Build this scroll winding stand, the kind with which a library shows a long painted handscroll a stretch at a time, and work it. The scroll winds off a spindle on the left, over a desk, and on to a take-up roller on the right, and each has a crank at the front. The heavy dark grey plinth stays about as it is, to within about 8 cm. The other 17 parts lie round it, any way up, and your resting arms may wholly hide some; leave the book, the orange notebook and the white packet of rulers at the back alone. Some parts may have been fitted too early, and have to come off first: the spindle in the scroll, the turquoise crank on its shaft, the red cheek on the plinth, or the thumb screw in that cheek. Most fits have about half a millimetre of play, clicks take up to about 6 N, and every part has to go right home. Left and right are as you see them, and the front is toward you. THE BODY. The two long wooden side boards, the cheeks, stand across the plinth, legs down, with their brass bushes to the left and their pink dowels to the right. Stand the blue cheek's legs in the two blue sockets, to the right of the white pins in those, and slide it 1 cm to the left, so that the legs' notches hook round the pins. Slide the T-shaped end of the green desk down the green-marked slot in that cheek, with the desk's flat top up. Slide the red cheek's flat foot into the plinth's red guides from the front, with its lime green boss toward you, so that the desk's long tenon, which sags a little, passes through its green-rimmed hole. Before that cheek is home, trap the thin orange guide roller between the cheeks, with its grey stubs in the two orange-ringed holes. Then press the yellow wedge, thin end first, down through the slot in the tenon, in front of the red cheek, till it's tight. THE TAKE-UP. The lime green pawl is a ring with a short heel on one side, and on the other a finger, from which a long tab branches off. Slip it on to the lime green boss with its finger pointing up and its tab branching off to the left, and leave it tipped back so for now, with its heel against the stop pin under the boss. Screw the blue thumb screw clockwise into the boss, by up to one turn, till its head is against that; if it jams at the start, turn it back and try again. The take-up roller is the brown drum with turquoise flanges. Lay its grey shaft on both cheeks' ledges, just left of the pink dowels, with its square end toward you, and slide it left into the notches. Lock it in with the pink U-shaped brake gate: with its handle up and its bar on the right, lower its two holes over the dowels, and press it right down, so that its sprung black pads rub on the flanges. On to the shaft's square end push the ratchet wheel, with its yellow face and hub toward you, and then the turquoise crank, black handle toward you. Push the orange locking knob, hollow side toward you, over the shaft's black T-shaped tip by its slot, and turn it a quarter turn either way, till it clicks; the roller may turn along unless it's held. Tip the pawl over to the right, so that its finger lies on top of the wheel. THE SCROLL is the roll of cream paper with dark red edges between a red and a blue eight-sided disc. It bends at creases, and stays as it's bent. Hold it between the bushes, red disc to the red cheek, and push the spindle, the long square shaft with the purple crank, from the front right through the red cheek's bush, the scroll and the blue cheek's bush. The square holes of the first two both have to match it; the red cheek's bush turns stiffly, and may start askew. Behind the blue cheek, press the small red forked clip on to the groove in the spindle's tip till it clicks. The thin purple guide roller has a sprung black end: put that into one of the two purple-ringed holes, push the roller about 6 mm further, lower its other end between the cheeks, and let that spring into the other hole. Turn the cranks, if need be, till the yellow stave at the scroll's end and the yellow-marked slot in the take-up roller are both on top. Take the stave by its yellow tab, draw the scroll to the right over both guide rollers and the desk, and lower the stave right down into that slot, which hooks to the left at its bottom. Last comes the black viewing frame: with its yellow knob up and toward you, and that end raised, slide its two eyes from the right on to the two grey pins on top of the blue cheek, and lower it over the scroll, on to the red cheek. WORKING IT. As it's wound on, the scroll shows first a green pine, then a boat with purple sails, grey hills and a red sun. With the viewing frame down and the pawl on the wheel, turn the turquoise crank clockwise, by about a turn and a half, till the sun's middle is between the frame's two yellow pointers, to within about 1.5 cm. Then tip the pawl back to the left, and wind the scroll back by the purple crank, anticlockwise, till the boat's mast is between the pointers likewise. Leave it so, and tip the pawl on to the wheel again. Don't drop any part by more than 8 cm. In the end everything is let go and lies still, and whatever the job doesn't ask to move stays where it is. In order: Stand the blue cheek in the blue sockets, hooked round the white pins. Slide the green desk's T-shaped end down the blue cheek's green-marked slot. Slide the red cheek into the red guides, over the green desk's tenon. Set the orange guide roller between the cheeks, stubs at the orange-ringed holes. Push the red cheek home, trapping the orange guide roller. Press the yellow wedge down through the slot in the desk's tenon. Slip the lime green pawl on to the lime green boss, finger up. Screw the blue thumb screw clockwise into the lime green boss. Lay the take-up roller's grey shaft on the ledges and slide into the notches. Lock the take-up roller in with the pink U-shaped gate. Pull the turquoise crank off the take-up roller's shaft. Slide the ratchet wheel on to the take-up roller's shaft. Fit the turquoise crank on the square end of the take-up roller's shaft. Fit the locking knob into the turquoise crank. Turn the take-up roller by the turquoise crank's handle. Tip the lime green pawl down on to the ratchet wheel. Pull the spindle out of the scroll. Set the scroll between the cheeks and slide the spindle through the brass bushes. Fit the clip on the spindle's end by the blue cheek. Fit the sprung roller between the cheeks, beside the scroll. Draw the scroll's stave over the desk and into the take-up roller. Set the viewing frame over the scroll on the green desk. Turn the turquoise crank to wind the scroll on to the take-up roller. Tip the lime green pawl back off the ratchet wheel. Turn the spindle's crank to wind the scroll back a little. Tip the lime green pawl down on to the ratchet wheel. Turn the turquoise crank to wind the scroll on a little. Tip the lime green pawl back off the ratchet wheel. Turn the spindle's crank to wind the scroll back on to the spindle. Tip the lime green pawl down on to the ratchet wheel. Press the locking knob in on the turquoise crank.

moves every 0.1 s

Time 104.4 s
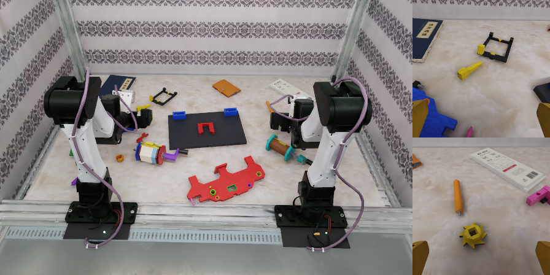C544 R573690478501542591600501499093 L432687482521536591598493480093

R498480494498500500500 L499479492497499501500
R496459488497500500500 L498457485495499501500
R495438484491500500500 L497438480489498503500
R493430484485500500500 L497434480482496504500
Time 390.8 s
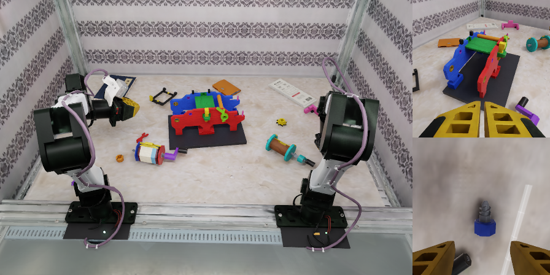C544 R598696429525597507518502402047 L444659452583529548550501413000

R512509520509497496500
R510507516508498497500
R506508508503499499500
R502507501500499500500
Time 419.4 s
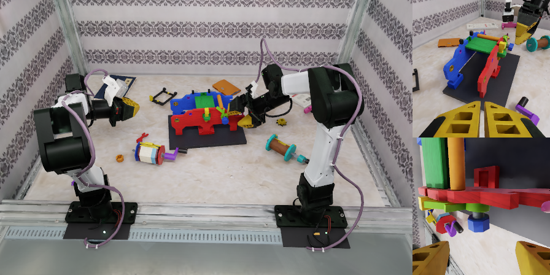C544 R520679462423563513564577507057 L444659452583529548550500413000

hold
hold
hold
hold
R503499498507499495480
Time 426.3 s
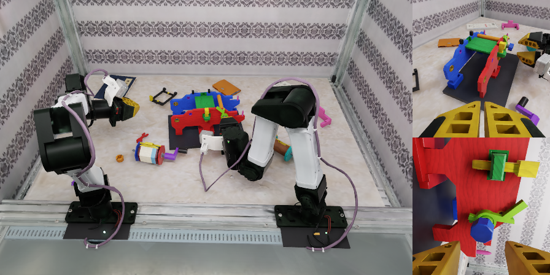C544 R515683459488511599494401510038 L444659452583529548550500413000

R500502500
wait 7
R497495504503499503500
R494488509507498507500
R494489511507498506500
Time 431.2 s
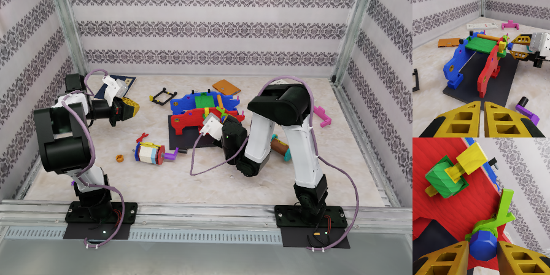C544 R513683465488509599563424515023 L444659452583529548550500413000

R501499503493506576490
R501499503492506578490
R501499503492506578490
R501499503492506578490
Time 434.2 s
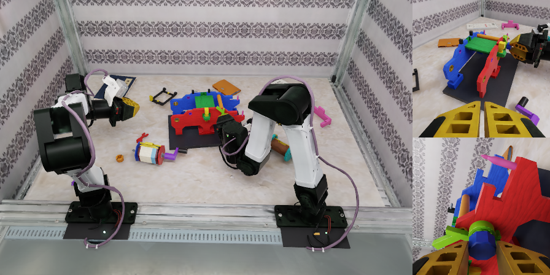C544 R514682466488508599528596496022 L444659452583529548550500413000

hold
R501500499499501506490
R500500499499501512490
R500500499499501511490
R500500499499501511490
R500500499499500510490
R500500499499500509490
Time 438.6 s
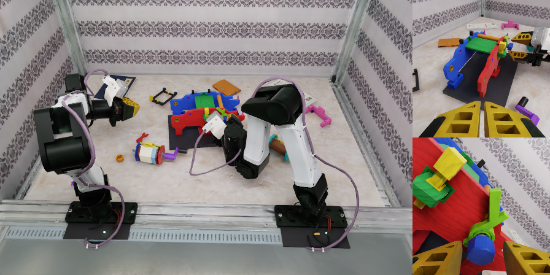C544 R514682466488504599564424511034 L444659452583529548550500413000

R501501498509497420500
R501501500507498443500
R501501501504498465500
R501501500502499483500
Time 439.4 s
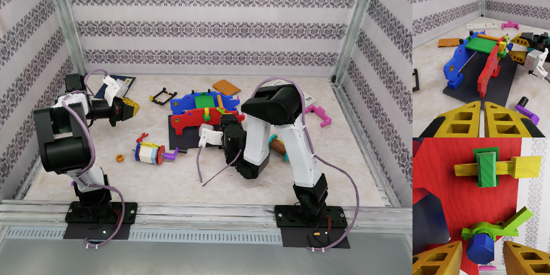C544 R514683466488504599508400505034 L444659452583529548550500413000

hold
R501499500501499502466
R501499501501499503466
R501499500501499503479
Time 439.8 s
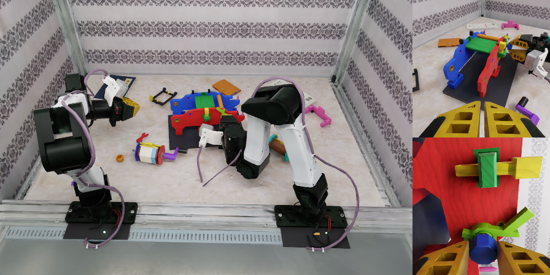C544 R514683466487505599508400506022 L444659452583529548550500413000

R500499500501500503479
R500499500501500503479
hold
R500499501500501509490
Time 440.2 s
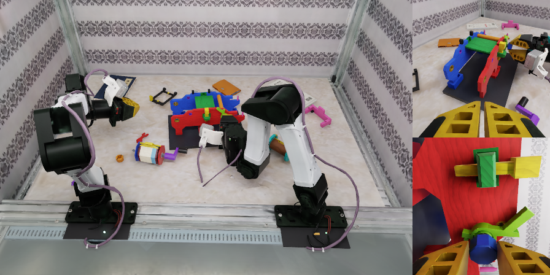C544 R514683466487504599509401506022 L444659452583529548550500413000

R500499501499501516490
R500499502497501534490
R500499502495502550490
R500499502493502561490
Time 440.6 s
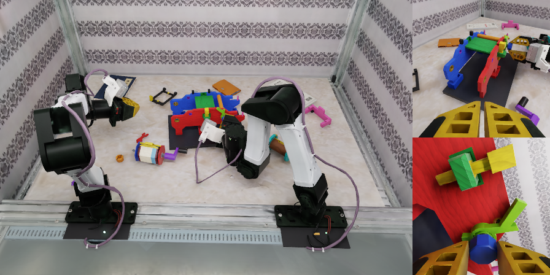C544 R514683466486504599539409509022 L444659452583529548550500413000

R500499502493502567490
R500499502494502558490
R500499502495502548490
R500499502496502539490
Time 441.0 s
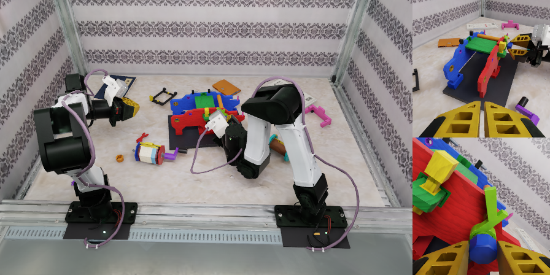C544 R514682466486504599581442514022 L444659452583529548550500413000

R500499502497502534490
R500499502497502531490
R500499502497502530490
R500500502497502530490
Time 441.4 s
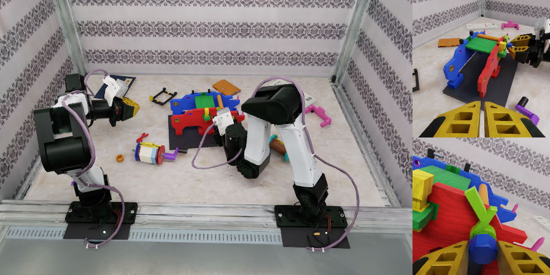C544 R514682466486503599594470514022 L444659452583529548550500413000

R500500502497502530490
R500500502497502529490
R500500502497502529490
R500500502497502529490
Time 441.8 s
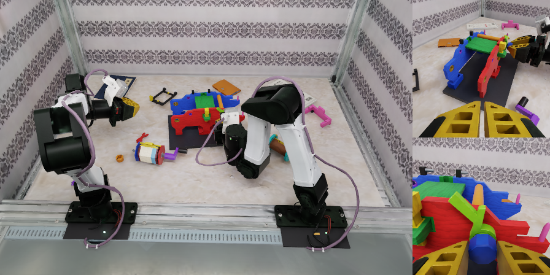C544 R514682466486503599599498514022 L444659452583529548550500413000

R500500502497502529490
R499500502497502528490
R499500502497502528490
R499500502497502528490
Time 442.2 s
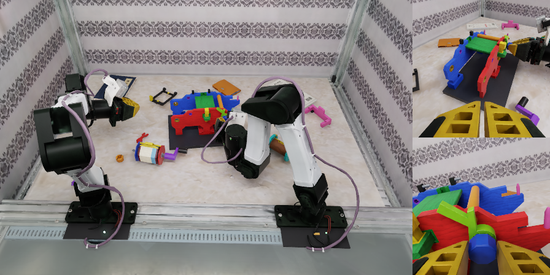C544 R514682467486502599596526513022 L444659452583529548550500413000

R499500502497502528490
R499500502497502528490
R499500502497502528490
R499500503497502528490
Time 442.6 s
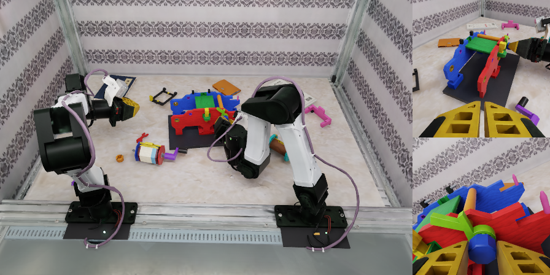C544 R514682467487502599585552510022 L444659452583529548550500413000

R499500502497502528490
R499500502497502528490
R499500502497502528490
R499500503497502528490
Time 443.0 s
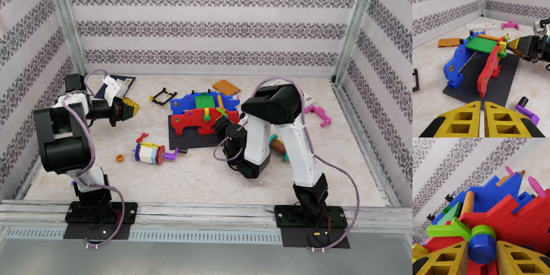C544 R514682467487502599568573507022 L444659452583529548550500413000

R499500503497502528490
R499500502497502528490
R499500502497502528490
R499500502497502528490
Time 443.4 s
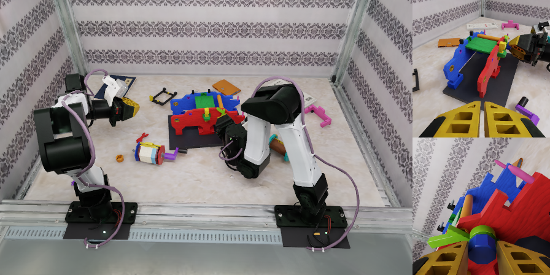C544 R514682467487502599545589504022 L444659452583529548550500413000

R499500503497502528490
R499500503497502528490
R499500503497502528490
R499500502497502529490
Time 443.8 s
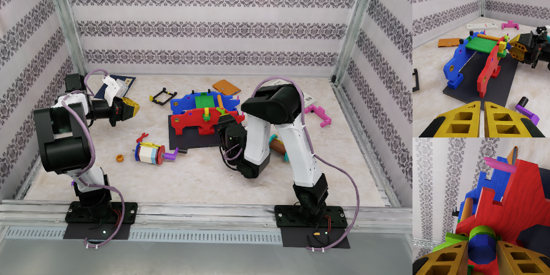C544 R514682467487502599520598500022 L444659452583529548550500413000

R499500503497502529490
R499500503497502529490
R499500503497502528490
R498500502497502529490
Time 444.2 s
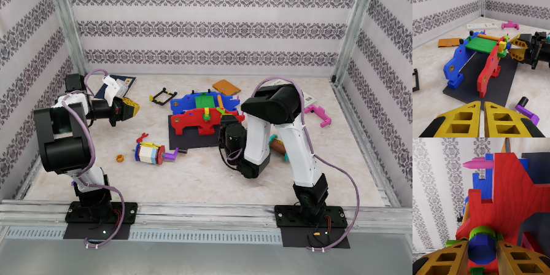C544 R515682467488502599494600497022 L444659452583529548550500413000

R498500502496502530490
R498500502497501523490
R498500502498501515490
R499500502499501510490
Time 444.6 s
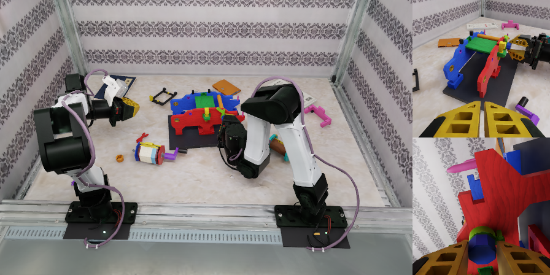C544 R515682467488502599477597495022 L444659452583529548550500413000

R499500502499501508490
R498499502499501507490
R498499502499501506490
R498500502499501504490
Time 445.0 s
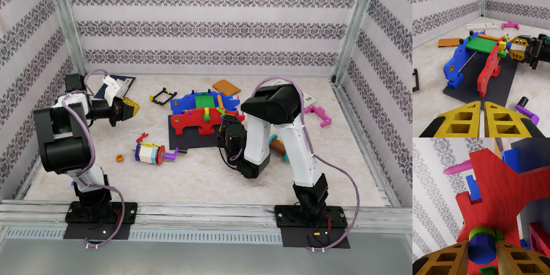C544 R515682467488502599472596494022 L444659452583529548550500413000

R498500502
R498500502
R498500502
R498500502
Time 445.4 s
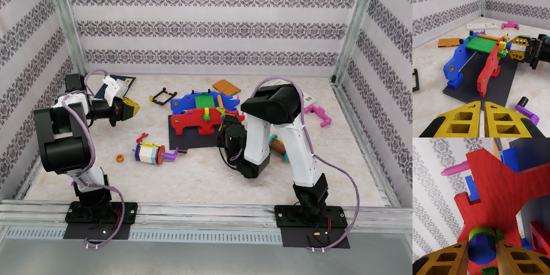C544 R515682467488502599470595494022 L444659452583529548550500413000

R498500502500500503490
R498500502499501507490
R498500502499501511490
R498500502498501513490
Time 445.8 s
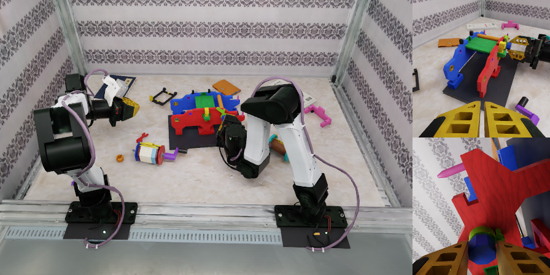C544 R515682467488502599464593493022 L444659452583529548550500413000

R498500502499500510490
R498500502499500508490
R498500502499500507490
R498499502499501506490
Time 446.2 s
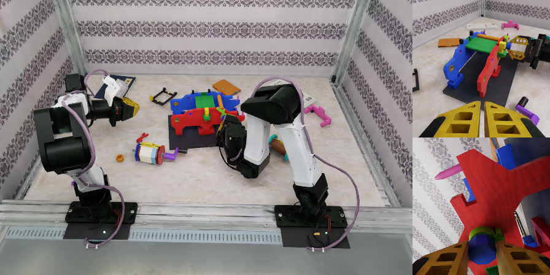C544 R515682467488503599461592493022 L444659452583529548550500413000

R498500502499501506490
R498499502499500506490
R498500502499500505490
R498500502499500505490
R500502500499501502490
R502504498499501499490
R502504498499501499536
R501503498499501499536
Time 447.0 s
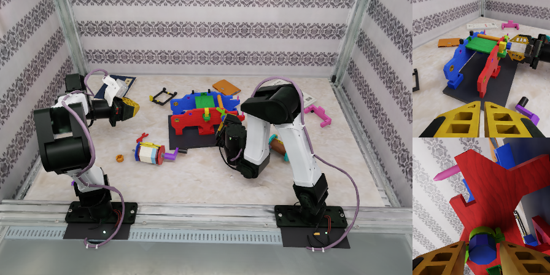C544 R515682467488503599458591493042 L444659452583529548550500413000

R502503499499501498528
R503504499499501495500
R503504498499501493500
R502504498499501492500
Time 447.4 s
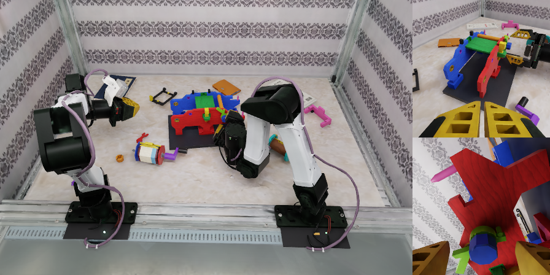C544 R514682467488502599455589493056 L444659452583529548550500413000

R503504498499501492500
R504504499499501492500
R503504499499501493500
R508503491499503495500
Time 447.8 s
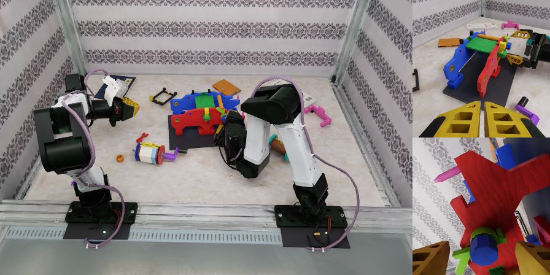C544 R515682467490502599458591493056 L444659452583529548550500413000

R512502484499505496500
R514500480499506498500
R511494481500506500500
R506491486501503502500
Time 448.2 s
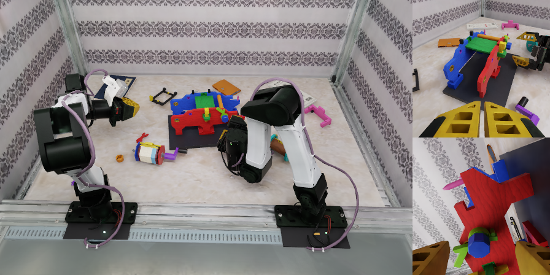C544 R518684462494505600462592493056 L444659452583529548550500413000

R501492488501500502500
R498495489500498501500
R496496490500497501500
R495495490500496501500
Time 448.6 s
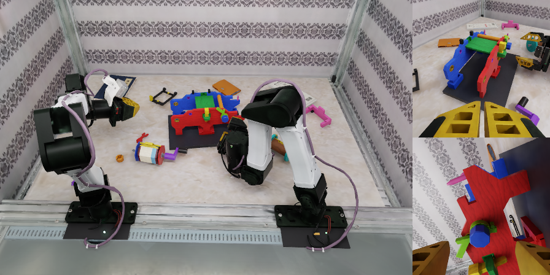C544 R518684459493505600463593493056 L444659452583529548550500413000

R495495490500496501500
R495495491500496501500
R496495494501497501500
R498496496
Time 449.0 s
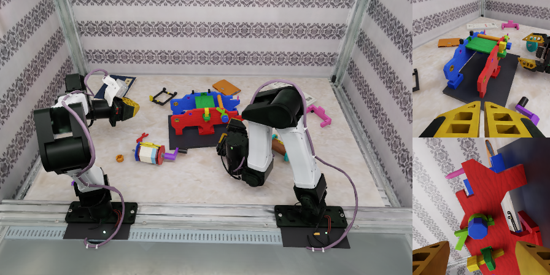C544 R517684458491505599464593492056 L444659452583529548550500413000

R499496497
R499496497
R499496497
R498496498
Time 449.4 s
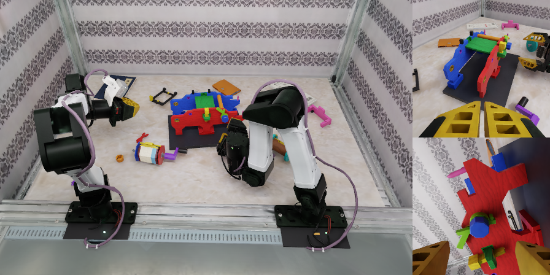C544 R517683457490505599463593492056 L444659452583529548550500413000

R498498498
hold
hold
hold
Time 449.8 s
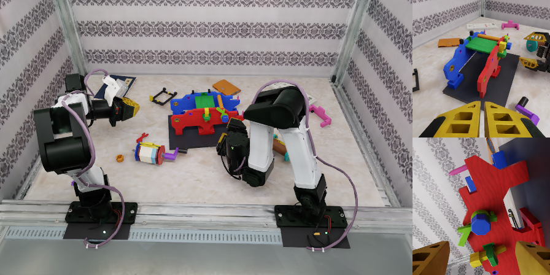C544 R516683457490505599463593492056 L444659452583529548550500413000

hold
hold
R504485499500495497508
R507471498500491493508
R511465498501486488505
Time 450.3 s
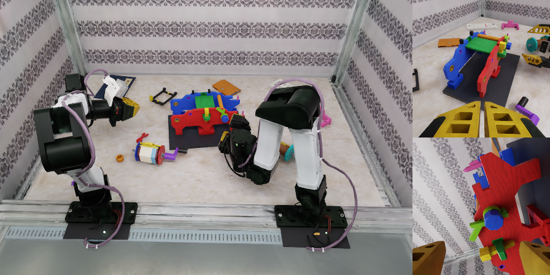C544 R519675456486503599464593492064 L444659452583529548550500413000

R511473500501483483500
R509492498498480476500
R506501496497478473500
R503502495497477473500
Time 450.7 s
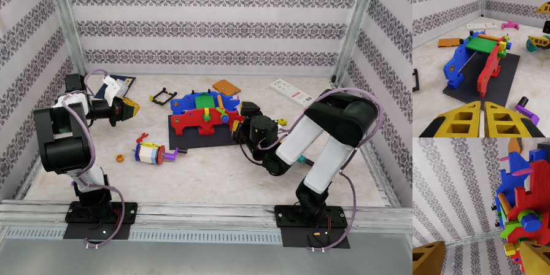C544 R525665456473503596479597491064 L444659452583529548550500413000

R502504494497476473500
R502508493497475472500
R502511492496475472500
R502513491496474473500
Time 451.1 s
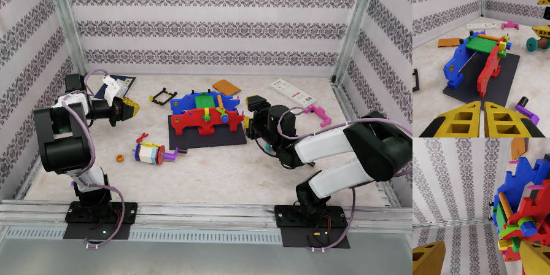C544 R531662456458510590503599490064 L444659452583529548550500413000

R501511490496473474500
R500505491497473476500
R499497491499472478500
R499494491500472479500
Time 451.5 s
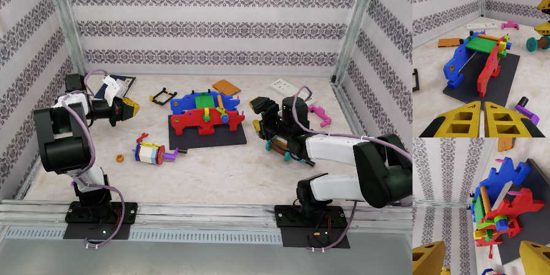C544 R535665455446525580528595489064 L444659452583529548550500413000

R501495490500472480500
R502495489501472480500
R503495489501472481500
R504496489501473481500
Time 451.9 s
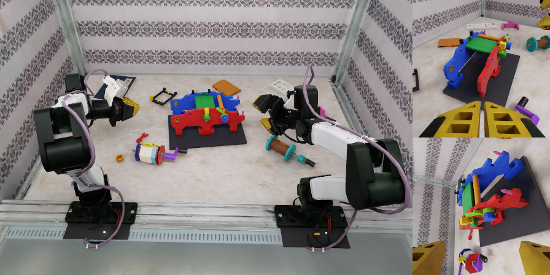C544 R539664453437538568548588496064 L444659452583529548550500413000

R505499490501473481500
R507501490501473481500
R508502490501473481500
R509502490501474482500
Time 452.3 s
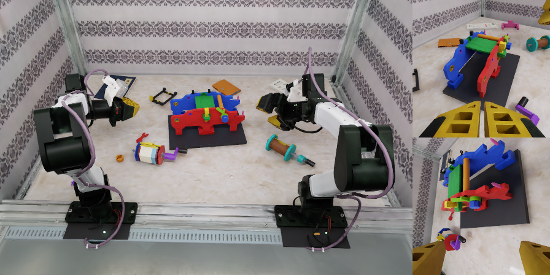C544 R543664452433552554564576507064 L444659452583529548550500413000

R510503489501474482500
R512504489501475483500
R513505490501475483500
R513506490500475483500
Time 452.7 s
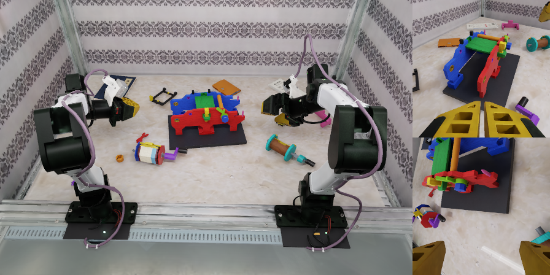C544 R547666450435564540575562522064 L444659452583529548550500413000

R513507490500476483500
R516510491500477482500
R518512492500478481500
R520514493499479481500
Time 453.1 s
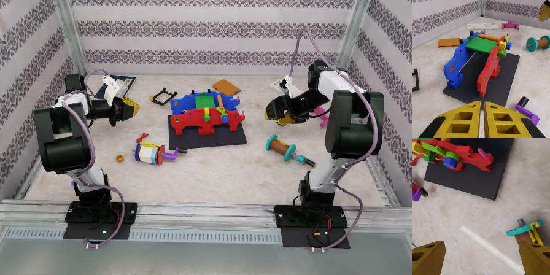C544 R551668449440575527578548540064 L444659452583529548550500413000

R521514494499479481500
R522516494499479481500
R522517495499480481500
R523520495498480480500
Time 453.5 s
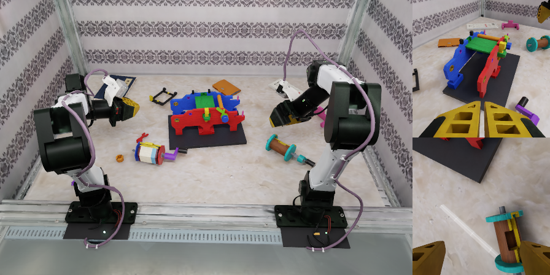C544 R557673447451585517576533556064 L444659452583529548550500413000

R523522496498480480500
R517516498498485486500
R513516498498489489500
R509516499498491492500
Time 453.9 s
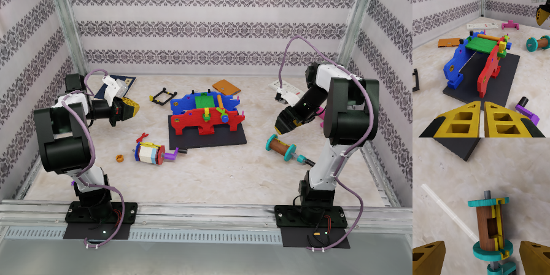C544 R562678446462592512572521566064 L444659452583529548550500413000

R507518499497492493500
R506520499497494495500
R505520499497495496500
R505518500498496496500
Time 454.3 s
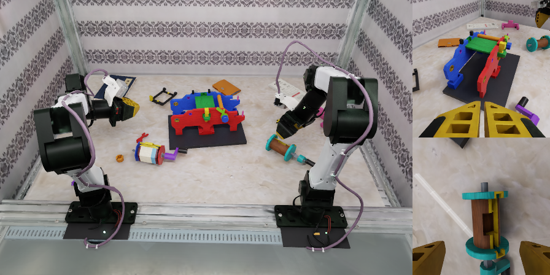C544 R563682446467594509569517570064 L444659452583529548550500413000

R504516502498496497500
R504516502498496497500
R503516501497496497500
R502514501497497498500
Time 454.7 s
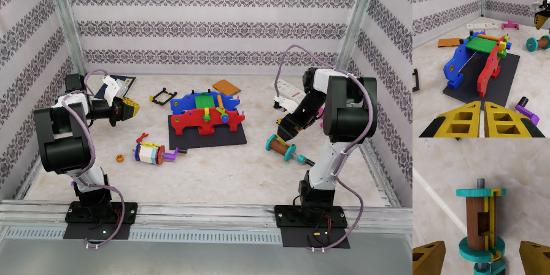C544 R564684446469595509567515573064 L444659452583529548550500413000

R501511501497498499500
R501509501
R501508500
R501508499497500500500
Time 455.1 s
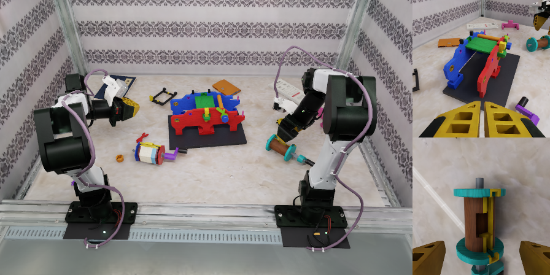C544 R564686446470595508566515573064 L444659452583529548550500413000

R500506499
R500503499
R500501500
hold
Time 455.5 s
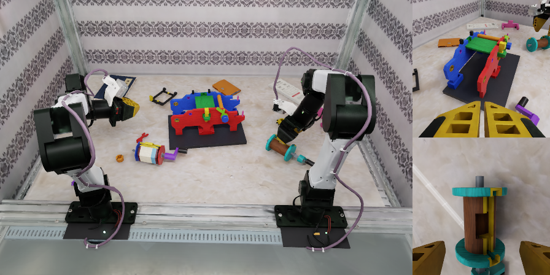C544 R564687446470595506566516573064 L444659452583529548550500413000

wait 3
R497510506502501500500
R494519511503501500500
R494519511503501500500
R494517515505503500500
